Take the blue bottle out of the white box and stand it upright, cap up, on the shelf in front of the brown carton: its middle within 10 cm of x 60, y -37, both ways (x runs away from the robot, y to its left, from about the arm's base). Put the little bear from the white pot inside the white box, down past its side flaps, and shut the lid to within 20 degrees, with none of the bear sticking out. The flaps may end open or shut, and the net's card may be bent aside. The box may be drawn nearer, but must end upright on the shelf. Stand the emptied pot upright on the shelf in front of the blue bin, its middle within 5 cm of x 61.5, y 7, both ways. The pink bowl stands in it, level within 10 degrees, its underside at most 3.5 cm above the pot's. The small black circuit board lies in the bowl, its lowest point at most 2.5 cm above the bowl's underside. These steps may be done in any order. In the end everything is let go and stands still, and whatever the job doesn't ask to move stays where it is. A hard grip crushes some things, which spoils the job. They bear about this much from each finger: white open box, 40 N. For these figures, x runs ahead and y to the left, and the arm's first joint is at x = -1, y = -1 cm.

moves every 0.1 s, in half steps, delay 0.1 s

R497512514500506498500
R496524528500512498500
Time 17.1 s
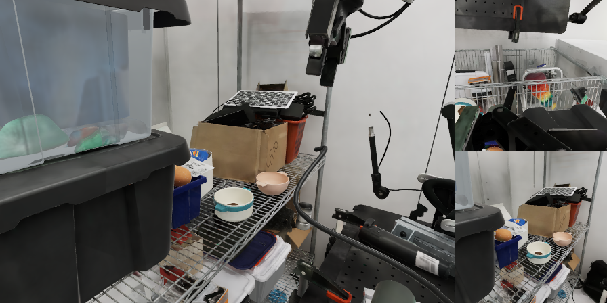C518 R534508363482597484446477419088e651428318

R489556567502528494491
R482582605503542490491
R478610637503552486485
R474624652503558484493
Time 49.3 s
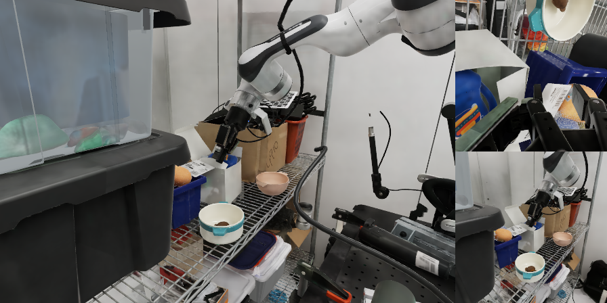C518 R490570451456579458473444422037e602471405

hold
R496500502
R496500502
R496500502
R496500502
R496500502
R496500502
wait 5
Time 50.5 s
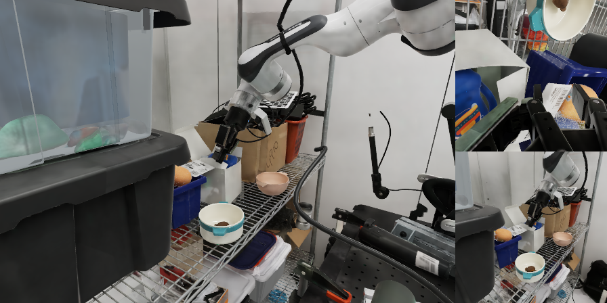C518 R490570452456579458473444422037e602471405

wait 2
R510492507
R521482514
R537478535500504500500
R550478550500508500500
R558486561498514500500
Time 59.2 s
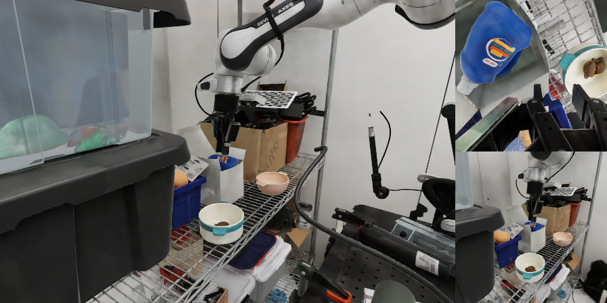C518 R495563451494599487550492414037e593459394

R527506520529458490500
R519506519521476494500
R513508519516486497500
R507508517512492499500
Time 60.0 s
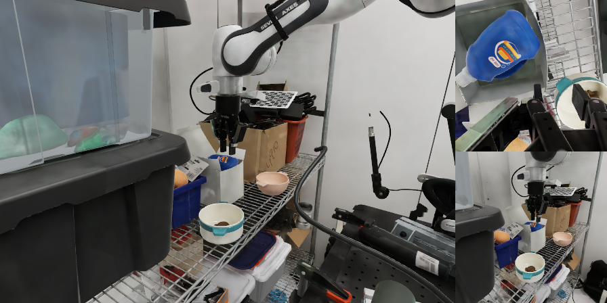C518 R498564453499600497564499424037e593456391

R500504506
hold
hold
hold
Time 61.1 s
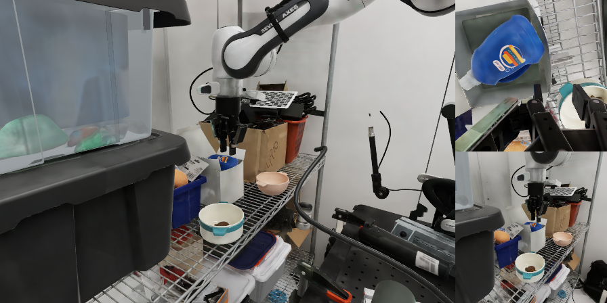C518 R498564454500600500565500424037e592456391

R492546505
R487562507
R488568503
R488568503
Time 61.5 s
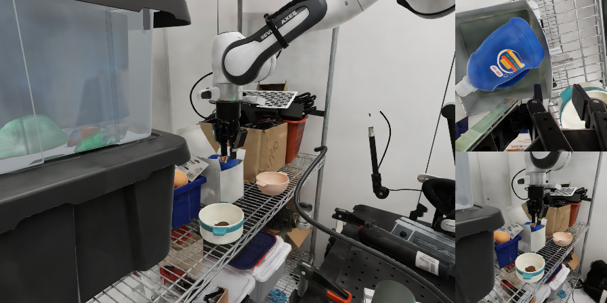C518 R499570454501600501565500424037e591457392

R490564501
R492558501
R492550501
R492544501
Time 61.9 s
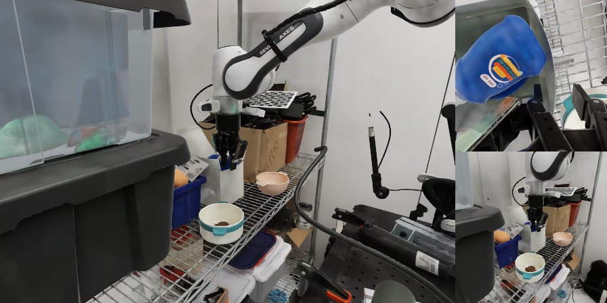C518 R499578454501600500565500424037e590461394

R492530501
R492520501
R492514501
R492510501
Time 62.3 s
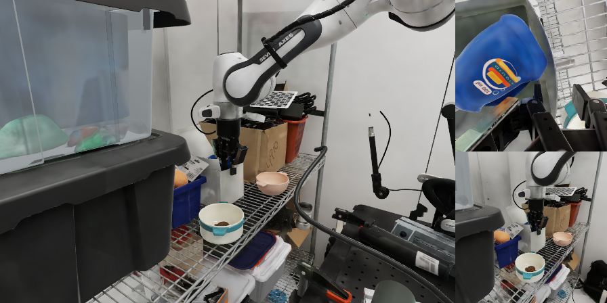C518 R499580454501600500565500424037e589462394

R492510501498502502463
R492510501498502502463
R492508501498502502465
R492504503500500502474
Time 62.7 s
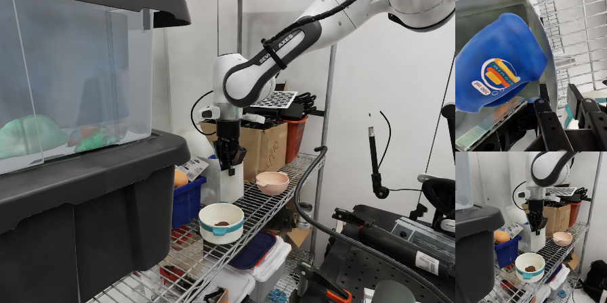C518 R499582453500600500564500424017e589463395

R494500504500500502483
R496498504500500500492
R498500500500500500495
R500500500500500500495
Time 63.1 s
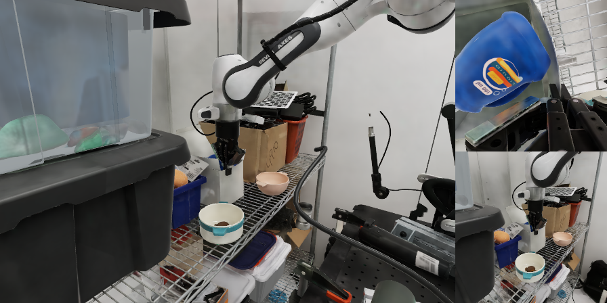C518 R498582454499600500564500424005e589463395

R502502500498500500495
hold
hold
hold
hold
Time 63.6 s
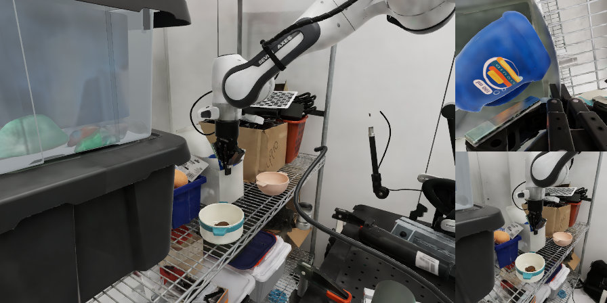C518 R498582454499600500564500423005e589463395

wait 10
R506496502
R510490507
R519490515500494500495
R528488524500492500495
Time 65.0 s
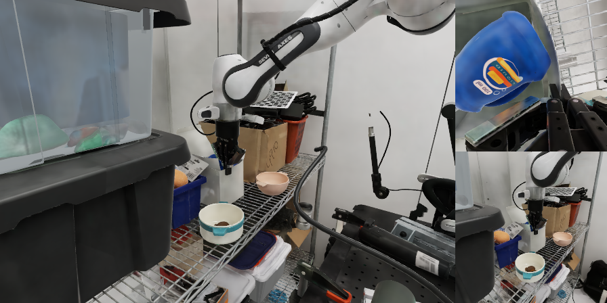C518 R499581455499600499565500424005e590464396

R534486531500488500495
R536486533500486500495
R534484529502482500495
R532486527502478500495
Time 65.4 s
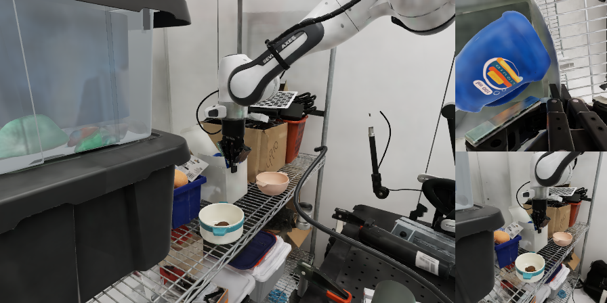C518 R504581460500600499569499428005e592464397

R533486521502472500495
R533486519502468500495
R535488515502466500495
R535490515504464500495
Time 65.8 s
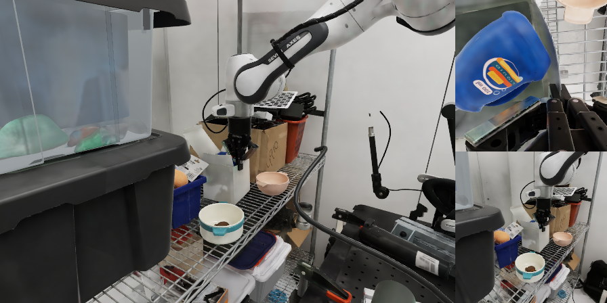C518 R509581463500600498578499438005e595464398

R525498508504470500495
R518504501504478500495
R506504496504486500495
R501504492504490500495
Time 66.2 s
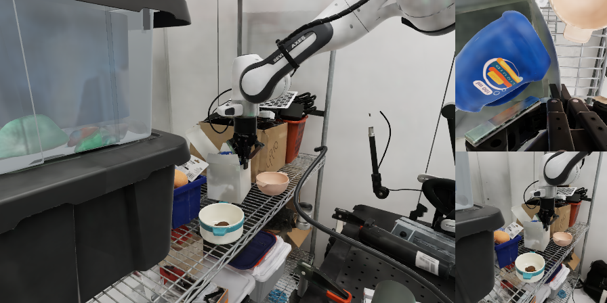C518 R513581465500600498584499446005e597463399

R499502492504492500495
R499502492504492500495
R499502492504494500521
R499502492504494500521
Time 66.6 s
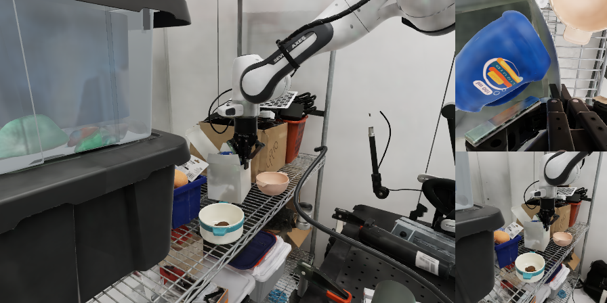C518 R513581465500600498585499447005e597463399

R499502492504494500521
R494494498504498502512
R494488504
R496486506
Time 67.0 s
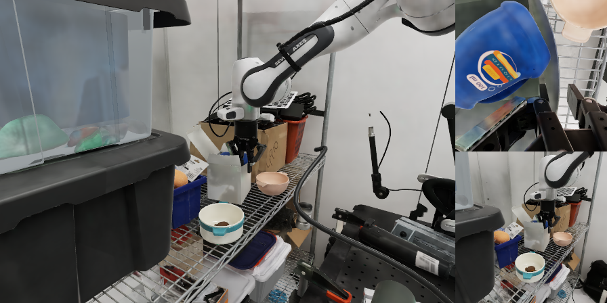C518 R513583464500600498586499449027e597463399

R500486506
R502488504
R502492502
R502496498
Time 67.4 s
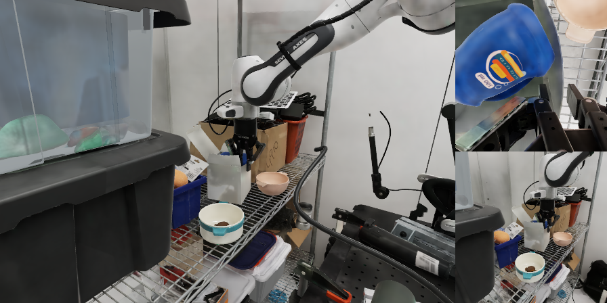C518 R512582465499600499586500449026e598463399

R504500496
R504502496
R502502498
hold
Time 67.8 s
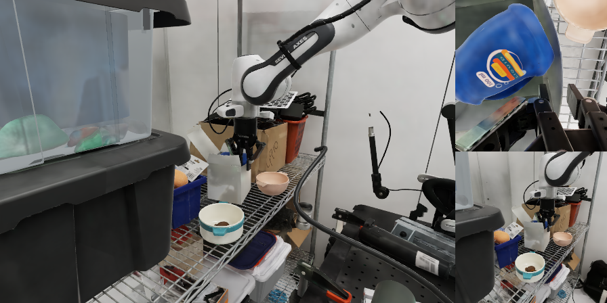C518 R512582464500600499586500449026e598462399

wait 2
R502486500
R502472500
R500452500
R496440498498504500500
R478446502498514500500
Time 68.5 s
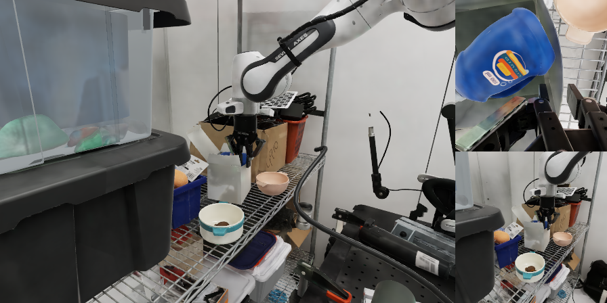C518 R512577466499600501586501449026e597461398

R459458507496522500500
R439472513496530498500
R424484520496536498500
R420496526496536500500
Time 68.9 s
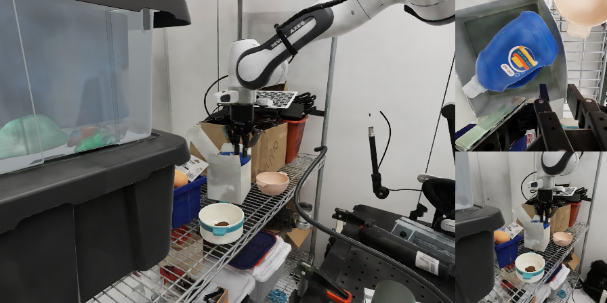C518 R507569467500600502579501438026e595460396

R420506528496536500500
R437514517494530500500
R452520504494522500500
R464522493494518500500
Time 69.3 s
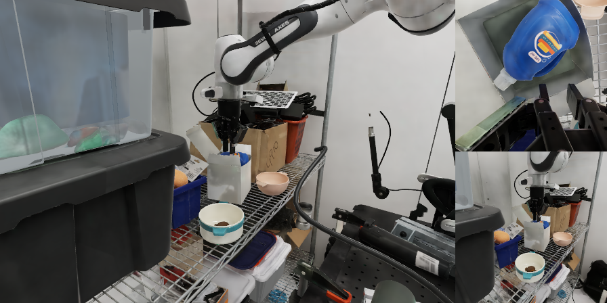C518 R498568468500600502569502428026e589464396

R473522486494516500500
R479522482496516500500
R481522481496514500500
R485524481496512500500
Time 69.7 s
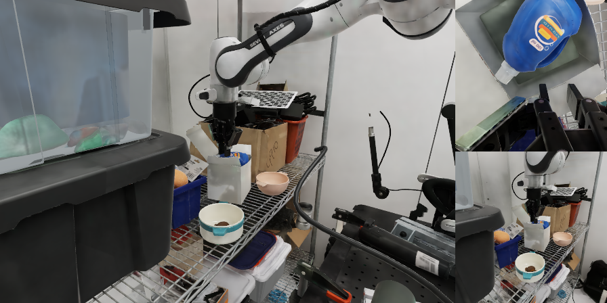C518 R495570466500600501564501423026e587466395

R488528479496512500500
R489524485498508500500
R491520491498506502500
R490500505498512502500
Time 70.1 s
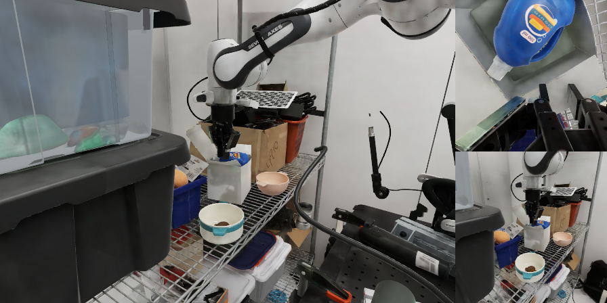C518 R495571463501600500562500421026e586466395

R489482517498518502500
R484464529506530500500
R481452537510540499500
R475464534527552494500
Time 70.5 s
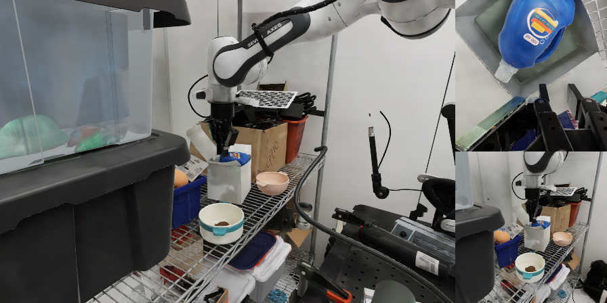C518 R493567467499600503552503415026e584466394

R472482530539560491500
R470502528553566486507
R466514529561568485507
R466518531563566485509
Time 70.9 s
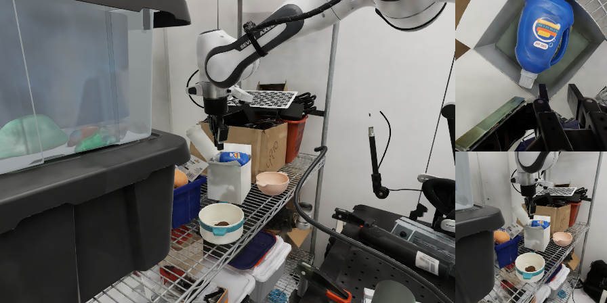C518 R491565471509597523522521405033e577465388

R463518535563564487500
R469518536549552490500
R475520534539540491500
R484520531525524494500
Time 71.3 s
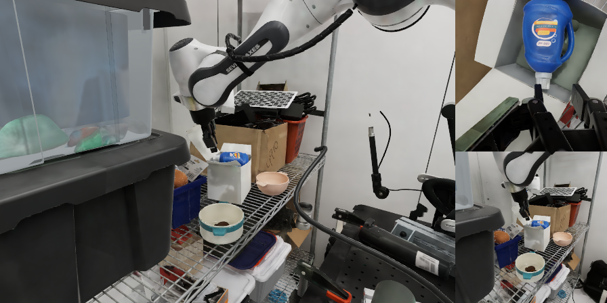C518 R487565473523587543498544410036e568469381

R490516527514514495500
R494514522508508497500
R497512518506504496500
R497512512504504494500
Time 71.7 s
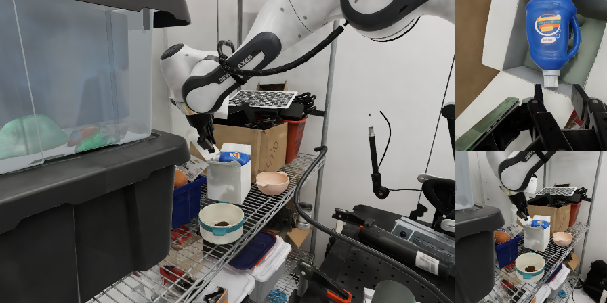C518 R486565475525585545493548413036e565474380

R497514508504502494500
R493514508
R492508505
R492500503
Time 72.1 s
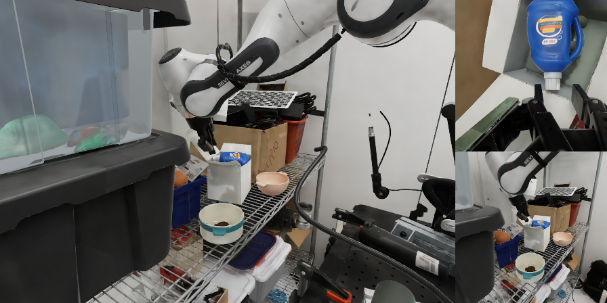C518 R487568476528584546494550413036e564476381

R496494504
R498492502
R500494500
hold
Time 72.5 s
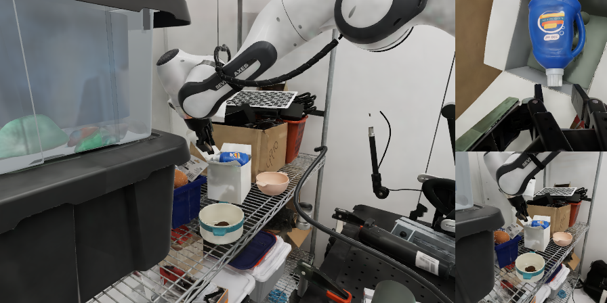C518 R486567477528584547493551414036e563478381

R502502496
R502502496
R502502496
R502502496
R502502496
R502502496
R502502496
R502500496
hold
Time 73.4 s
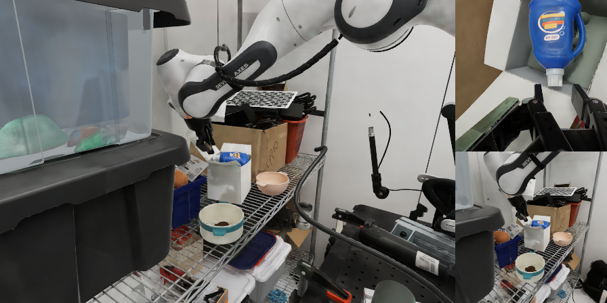C518 R486567476528584547494550414036e563478381

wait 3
R501510508500496504500
R503524516502494506500
R504534522503492508500
R510540527504494506500
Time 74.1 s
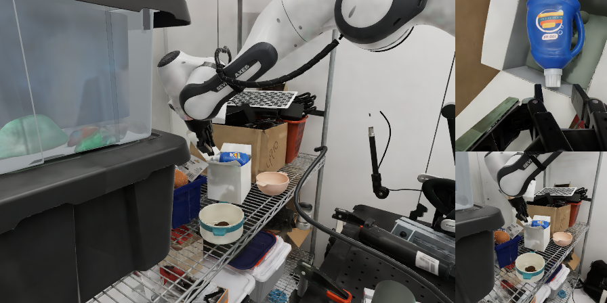C518 R486570477526584547495550414036e563478381

R514538527504496506500
R514536527
R510534525
R508532525
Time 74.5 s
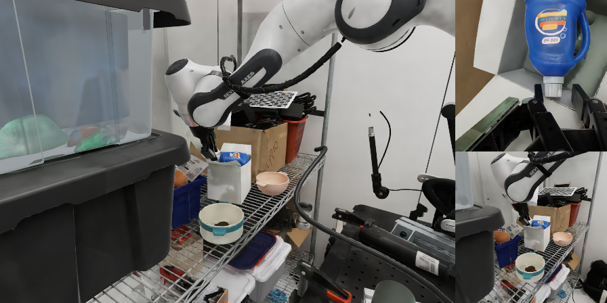C518 R489575479525585547496550413036e565478383

R502524522
R498516520506500504500
R495512518506502504500
R495508516506502504500
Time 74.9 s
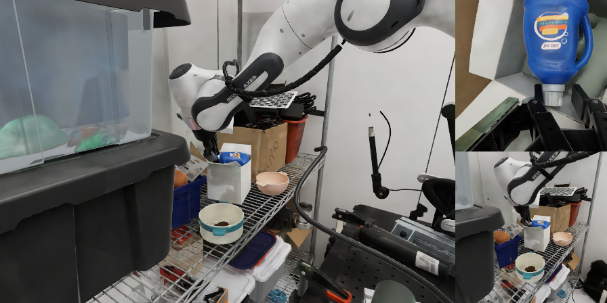C518 R490577480525585547496550413036e565478383

R493508515506502504500
R493508515506502504500
R495508514
R495506512
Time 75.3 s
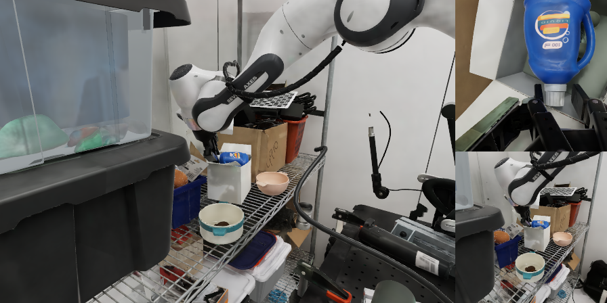C518 R490577481524584548495551414036e565479384

R495504508502500500464
R494500504500500500464
R494498502500500500466
R496496502500500500476
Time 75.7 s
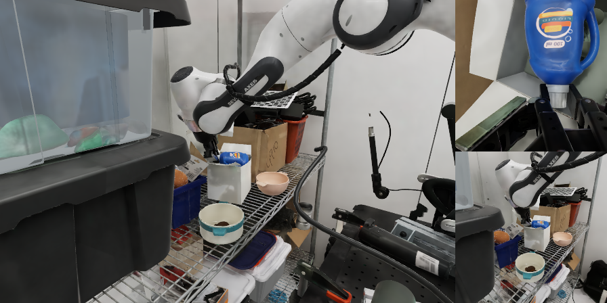C518 R489578482523584549494551414020e565480384

R498498500500500498480
R500500500500500498480
R502500498500500498480
R504500498
